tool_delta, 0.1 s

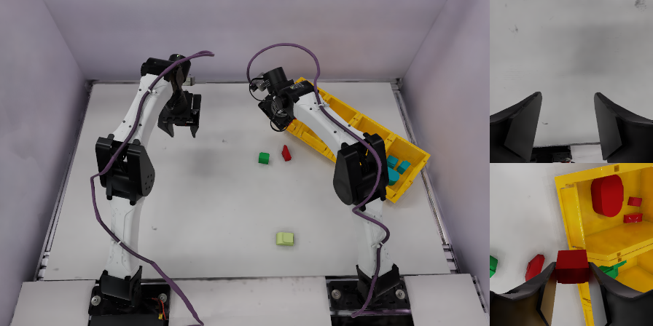R 132 839 652, -1 84 55, 73 -37 58, 32. L -173 818 586, 4 98 19, 100 -4 -4, 60. Camera 952, 1 86 51, 100 -1 0

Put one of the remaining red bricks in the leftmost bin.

R507589521472496492468 L500500500500500500501
